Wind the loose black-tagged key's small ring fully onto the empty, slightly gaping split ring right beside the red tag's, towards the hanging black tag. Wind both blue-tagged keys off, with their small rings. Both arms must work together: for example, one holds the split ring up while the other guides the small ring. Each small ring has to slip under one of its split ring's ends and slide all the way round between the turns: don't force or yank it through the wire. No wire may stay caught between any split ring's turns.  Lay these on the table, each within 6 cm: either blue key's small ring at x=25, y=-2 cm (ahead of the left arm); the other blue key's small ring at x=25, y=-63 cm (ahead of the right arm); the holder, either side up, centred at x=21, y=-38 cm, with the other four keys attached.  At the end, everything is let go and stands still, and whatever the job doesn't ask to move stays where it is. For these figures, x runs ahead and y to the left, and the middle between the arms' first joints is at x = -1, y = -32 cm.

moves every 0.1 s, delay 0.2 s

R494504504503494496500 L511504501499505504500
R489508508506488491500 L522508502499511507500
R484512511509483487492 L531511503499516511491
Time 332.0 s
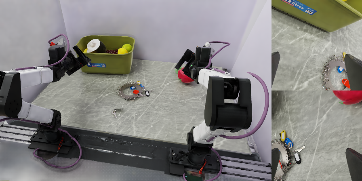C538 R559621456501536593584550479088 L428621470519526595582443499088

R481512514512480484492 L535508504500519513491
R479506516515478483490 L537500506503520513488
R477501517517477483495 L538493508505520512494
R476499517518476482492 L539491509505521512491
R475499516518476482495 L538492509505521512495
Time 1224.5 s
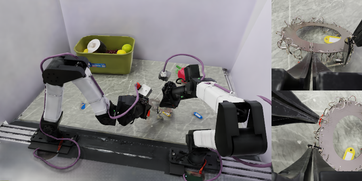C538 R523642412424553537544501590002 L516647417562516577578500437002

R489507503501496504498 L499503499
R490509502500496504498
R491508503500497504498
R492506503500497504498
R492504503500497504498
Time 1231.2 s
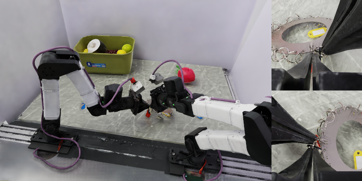C538 R514646417446549568578500562002 L514648417591518538539499408002

R499497501
R499497501
R499497501
R499497501
R499497501
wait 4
L500499500
hold
L499499499
L498499499
L498499499
R500501500 L498499499
L499498499
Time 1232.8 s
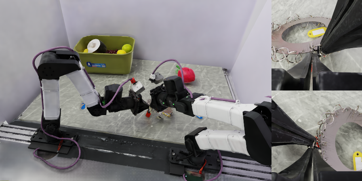C538 R514645417446548569578500562002 L514648417590518539540499408002

L499498499
R500502500 L499498499
L499497499
L499497499
L499497499
L498497499
L499497499
L499498500
R500503499
R500503499
R500503499
R501503499
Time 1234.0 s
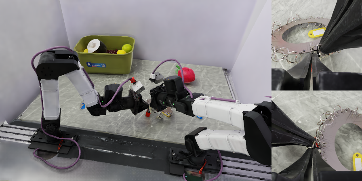C538 R514645417445548569578500562002 L514648417590518539540499408002

R501503499
R501503499
R501502499
hold
hold
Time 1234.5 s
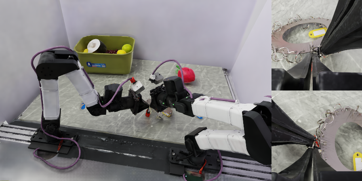C538 R514646417445548569578500562002 L514647418590518540540499409002

hold
hold
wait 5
R500501500498500502499
R500501500497500504499
R500501500497499507499
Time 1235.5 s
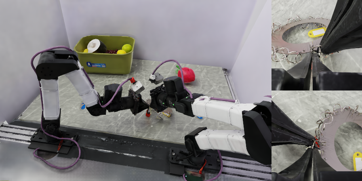C538 R514646417445548569578500562002 L514647417590518539540499408002

R499500499496499508499
R498500499496499510499
R496498499496499510499 L500500500
R496498500497500511499
R496498500497500511499
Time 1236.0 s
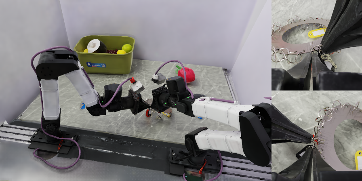C538 R515647417443548567578506562002 L514647417590518539540499408002

R496497500498500509499
R496496500499500507499
R496494501500499505499
R497495500500499504499
R497496501500500503499
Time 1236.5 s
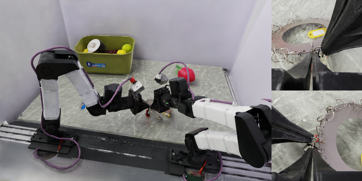C538 R515647417439546565577514562002 L514647417590518539540499408002

R497496501
R498498500
hold
hold
hold
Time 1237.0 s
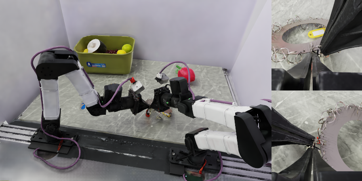C538 R514646417438544565577517562002 L514647417590518539540499408002

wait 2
R500499501
hold
R500498501
R500498501
R500498501 L500500499
R500497501
R500497502 L500500499
R500497502 L501500498
R500497502 L501500498
R499496502 L501500497
R499495502 L501500497
R499495503 L501500496
R500495503 L501500496
R500497502 L502500496
R499498501 L502500495
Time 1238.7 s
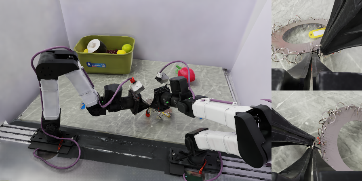C538 R514646417438544565577517561002 L514647417590518540541499409002

R499498501 L502500495
R499498501 L502500496
R500497502 L502500496
R499497501 L502499497
R499497501 L502499497
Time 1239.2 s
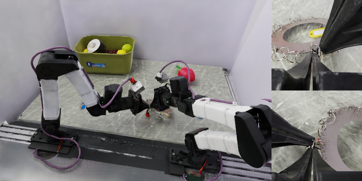C538 R514646417438544565577517561002 L514647417590518541541500409002

R499497501 L502499497
R500498502 L502499497
R500498502 L502499497
R499498502 L502499498
R499497501 L502499498
R499497502 L502499498
R500497502 L502499498
R499498502 L502499498
R499497501 L502499498
R499497501 L502499498
R499497502 L502499498
R499498501 L502499498
R499498502 L502499497
R499497502 L502499496
R499497503 L503499496
R498497503 L503499495
R499496504 L503499494
R500496504 L504499493
R500495505 L504498493
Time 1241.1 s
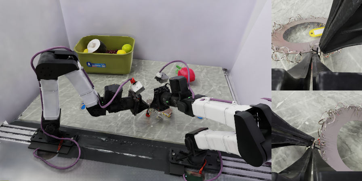C538 R514646417439545565577517561002 L514648417589519541542500409002

R500495505 L505498492
R501496505 L505497491500503498500
R501495506 L505496491500503498500
R502495506 L506496490499503498500
R502494507 L506496489499503498500
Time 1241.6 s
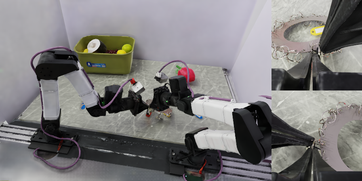C538 R514646418438546563577518562002 L513648417588519543543501410002

R502494507503501500499 L506496489499504498500
R502494507503501500499 L506496490499504497500
R502494507504501500499 L507496490499504497500
R502494506504501500499 L507496489499505497500
R502494506504501500499 L507495489499505497500
